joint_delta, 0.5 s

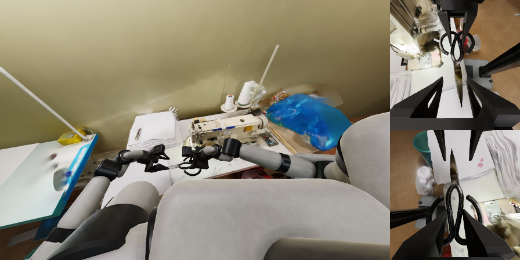R joints -19 39 -65 -130 -4 48 -37, 312 92 138, -5 62 -79, 100 7 -1, 33. L joints 52 56 47 -141 18 6 -82, 309 211 158, 6 -73 -68, -100 -8 -1, 49. Torso joints 693. Base. Camera 63 61 669, 68 2 -74, 0 -100 -2

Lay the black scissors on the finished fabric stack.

R500500500500500499500467 L490517430489465505553501 B500500500
